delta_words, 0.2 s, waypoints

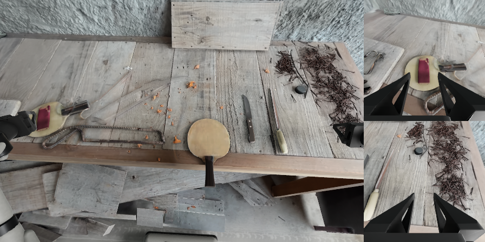R 518 542 271, -1 71 71, 100 0 1, 42. L -541 511 305, -22 55 81, 96 0 27, 61. Base. Camera 624, -2 88 48, 100 2 0

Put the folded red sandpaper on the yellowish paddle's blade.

R right 0 open 1 L right 1 down 2 near 1 tipaway 0 open 1 B500500500
